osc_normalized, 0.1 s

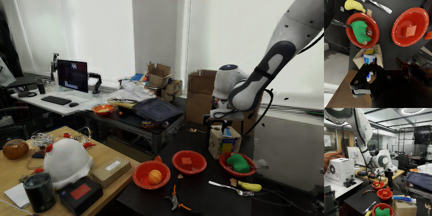R 636 -119 194, 14 -19 -97, 74 67 -2, 70. Camera 273 594 611, 68 -63 -37, -67 -74 1

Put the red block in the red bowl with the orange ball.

[0.017, 0.086, -0.024, -0.010, -0.018, 0.019, -0.59]
